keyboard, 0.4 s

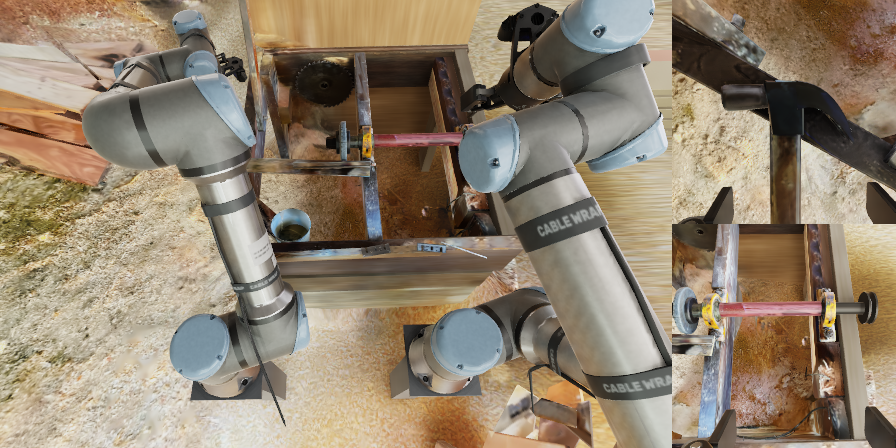R 285 511 517, 1 89 46, 100 -2 1, 87. L -356 845 836, 3 100 -4, 53 -5 -84, 88. Camera 924, -2 88 48, 100 2 0

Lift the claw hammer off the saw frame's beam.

L> r1 s1
